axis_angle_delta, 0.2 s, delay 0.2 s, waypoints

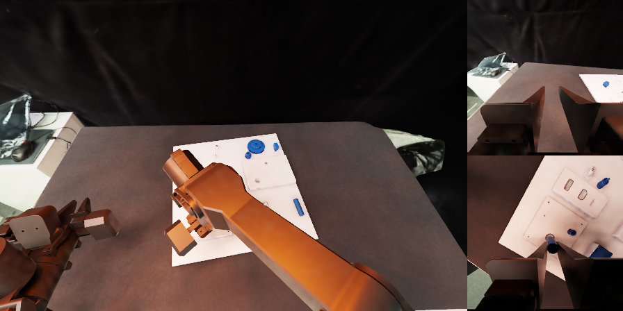R 321 31 73, 16 14 -98, 66 -76 0, 12. L 340 313 138, 93 18 -31, 19 -98 0, 23. Camera 164 -24 556, 59 -2 -81, -2 -100 1

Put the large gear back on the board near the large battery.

right position: 0.0 0.0 2.1; rotation: -0.65 -0.34 0.68 0.5; gripper: 0.5
left position: 0.0 0.1 -0.1; rotation: 0.02 -0.99 0.10 0.2; gripper: 2.3
